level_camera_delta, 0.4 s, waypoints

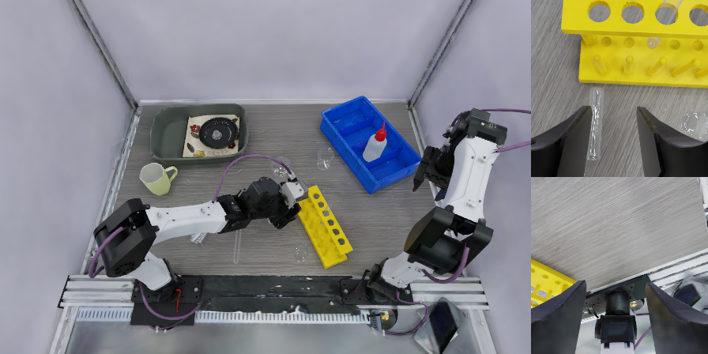R 423 744 394, 7 99 14, 88 0 -48, 54. L 56 845 386, 74 57 36, 43 1 -90, 40. Camera 951, -2 86 51, 100 2 0

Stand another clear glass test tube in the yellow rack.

R500500500500500500501 L448542508485507530499
